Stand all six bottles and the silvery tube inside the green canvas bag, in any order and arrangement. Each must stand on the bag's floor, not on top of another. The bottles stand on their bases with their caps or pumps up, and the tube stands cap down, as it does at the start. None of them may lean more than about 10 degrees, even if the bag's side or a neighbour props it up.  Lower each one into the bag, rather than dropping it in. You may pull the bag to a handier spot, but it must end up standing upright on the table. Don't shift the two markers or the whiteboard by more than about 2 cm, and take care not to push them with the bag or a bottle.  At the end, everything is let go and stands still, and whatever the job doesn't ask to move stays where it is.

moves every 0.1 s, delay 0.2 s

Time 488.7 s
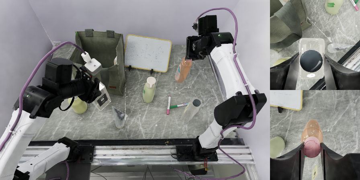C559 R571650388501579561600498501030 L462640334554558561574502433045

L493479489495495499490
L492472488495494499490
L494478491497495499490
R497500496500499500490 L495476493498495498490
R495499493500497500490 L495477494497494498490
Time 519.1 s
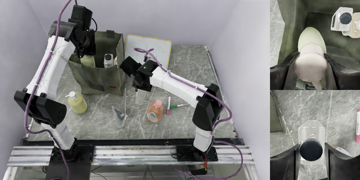C559 R514677361518581556596498471044 L444639380487578562599511508046

R502498499 L501502501
L501503501
L501503501
L501503501
L501503501
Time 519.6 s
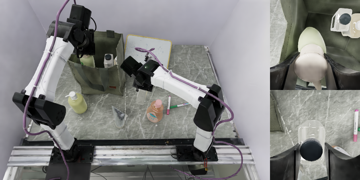C559 R515675360519581556596498471044 L444638380487577563599510508046

L501503501
L501503501
L501503501
L501503501
L501503501
L501503501
L501502501
L501502501
R499504500 L500502501
R500508500 L500502501
R499507500500500500530
R498504501501500501530
R497502502501500501529
R498506499
R498504496496499499500
R499500494494499498500
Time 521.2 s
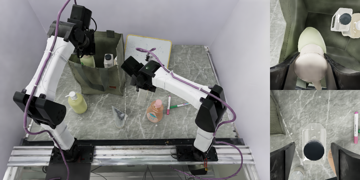C559 R515674361519578559595500470073 L444639380487577562599511508046

R499485494494499498500
R499471494494499499500
R500480493494499498500
R504484491492498496500 L500507501499500500490
R508488489490498493500 L500514502498500500490
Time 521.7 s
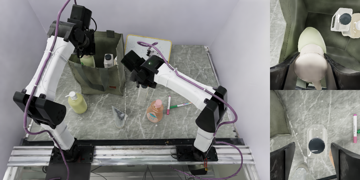C559 R514664362516577562595505470073 L444639380487577562599511508046

R506489491491498494500 L501515503
R512488493492497494500 L501523505496499500490
R522492492491496492500 L502526508496499500490
R520499493491495492500 L502523508497499500490
R527494496493494494500 L501528507496499500490
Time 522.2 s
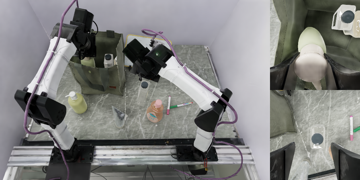C559 R516651361515576563595506470073 L444644381486579560599512508046

R533490496494493496500 L501528506496499500490
R536488495495492497500 L501526506496499500490
R539489494496491498515 L501529506496499500490
R538495494496489498515 L500531506496498500490
R534500496496488498511 L499532504496498499490
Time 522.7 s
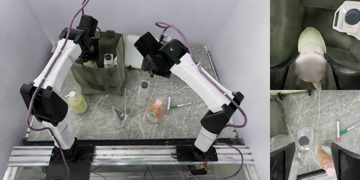C559 R528643362517575564596502472075 L445654383485582555599514507046

R533502498497487499500 L498531503496498499490
R531502499499486500500 L496531503496499499490
R529503499499486500500 L495529503496499499490
R529502500501485500500 L493526503496499499490
R528501501502485500500 L491524502497499499490
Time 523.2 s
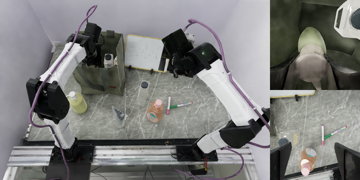C559 R547638359515572567597500478088 L446666385484585551599515507046

R527504501502484500500 L491522501498499499490
R527503500503484499500 L489518498498500498490
R525504500504483499500 L488514497499500497490
R521505501504483499500 L488511496499501496490
R511505504503484500500 L490506496500501497490
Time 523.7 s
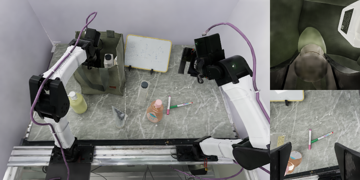C559 R565635356512567574599500484088 L443674386483586548599514509046

R505505506503485500500 L491500494500502497490
R501507508502485500500 L491499493501502497490
R502509507502487500500 L490498492501502497490
R501508507502488500500 L490497492
R498506507502488501500 L491497492
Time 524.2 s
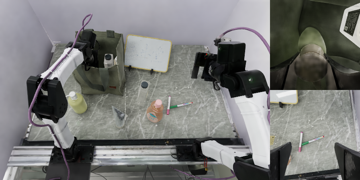C559 R576634353509561579600498490088 L440677386486586549599510510046

R496506508501489501500 L491497492
R496506509501489501500 L491496491500501499490
R496507509500490501500 L491496491
R497507509500490502500 L490495490
R495507509500490502500 L491495490500501499490
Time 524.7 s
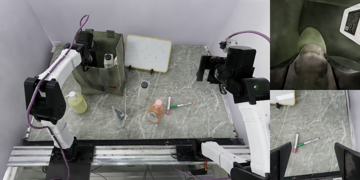C559 R580634352508557582600496493088 L439677386488586550599508509046

R492507510500490502500 L492495490
R489507511499491502500 L492496491
R488507511499491502500 L493495491
R489507511498492503500 L494495491
R489507511498492503500 L494496491
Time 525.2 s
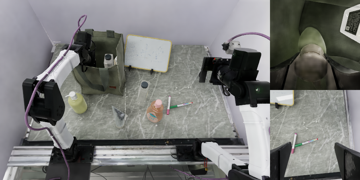C559 R582634351507556583600495495088 L438677385489585551599507510046

R490507510498493503500 L494496492
R492507508498495502500 L497496493
R494504505499496502500 L500496495
R497501501 L502497497
L502497498
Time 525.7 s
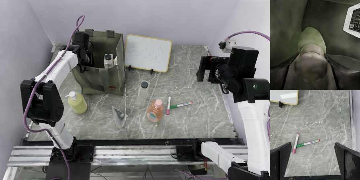C559 R580636354501557582600497501088 L436676384489585551599508509046

L502499499
hold
hold
hold
L501502500
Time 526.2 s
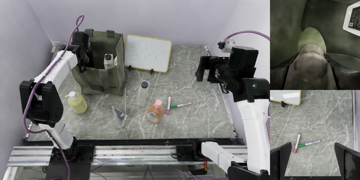C559 R579636354499557582600498503088 L436676383489586551599507508046

L500505500
L500506500500500500514
L500505500500500500514
L500505500500500500514
L500506500
L498502500
L495498499497500500500
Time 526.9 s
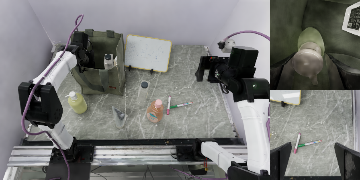C559 R579636354499557582600498503088 L436674383490584553599507509058

L495487499496500500500
L495477499496500500500
L497469500497500501500
L497473498496500501500
L496478495494500501500
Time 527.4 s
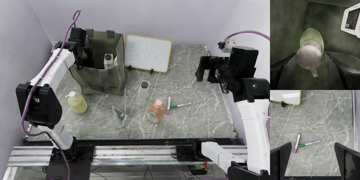C559 R579636354499557582600498503088 L436667384490583554599506509058

L495482495493500501500
L488487497493501501500
L481492499493501501500
L477494500493502501500
L477491501494504500500
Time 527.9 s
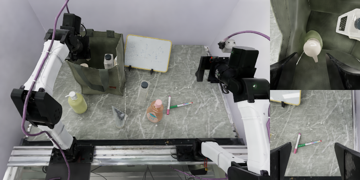C559 R579636354499557582600498503088 L434651384491581559599505509059

L485480500497507499500
L491471499500509499500
L501469496501511499500
L508471493501513499500
L521482489498515499500
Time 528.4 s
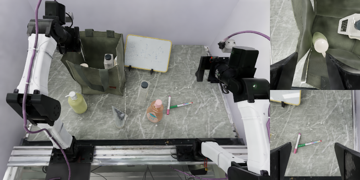C559 R579636354499557582600498503088 L428637384494577563600503506059

L534490486497518498500
L544499485495519498500
L552502483496519498500
L552499482497519498500
L550498481499517498500
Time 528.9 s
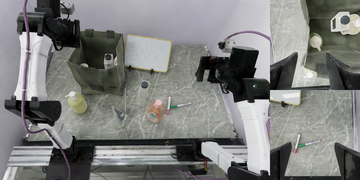C559 R579636354499557582600498503088 L435627380504574567600502491059

L549502481498516499500
L549508482497516499500
L537512490496512499500
L536515491496511499500
L539514491497512499500
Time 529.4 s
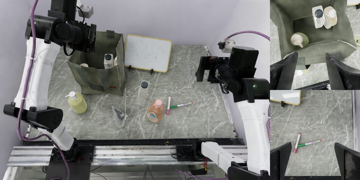C559 R580636354499557582600498503088 L453623372519572567596502471059

L546513488498513499500
L540509492499511499500
L539509493500510498500
L539510493499510498500
L545513489499512498500
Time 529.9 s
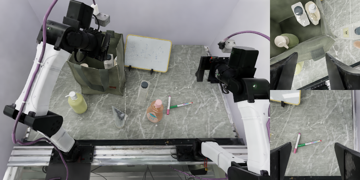C559 R580636354499557582600498503088 L466625366529573562590501457059

L539511493499510499500
L539512492499509499500
L539512491499509498500
L545514487499511498500
L538513490499509499500
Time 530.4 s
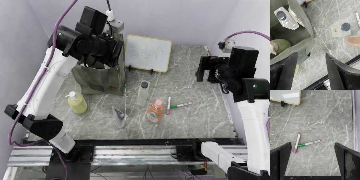C559 R580636354499557582600498503088 L478626361538572558584501445059

L538512490500508498500
L539513490500508498500
L545517487500510498500
L538514490500508499500
L538515490500508499500
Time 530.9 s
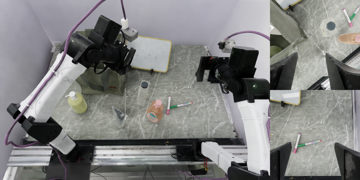C559 R580636354499557582600498503088 L490629355546571553575500434059

L538515490500508499500
L544519486500509499500
L537517489499508499500
L538519489499508499500
L539521489500508499500
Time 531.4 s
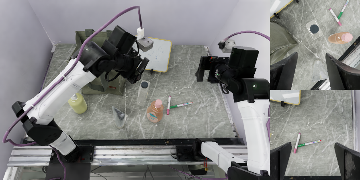C559 R580636354499557582600498503088 L503632348554569547566500425059

L546526485500510499500
L540524487499508500500
L540524488499508500500
L541527489500508500500
L546535485499509501500
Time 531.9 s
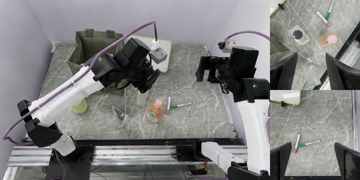C559 R580636354499557582600498503088 L514635340561567542556500417059

L539535487498508502500
L535535490499506502500
L530534494499505501500
L529534494500505501500
L528532493500505501500
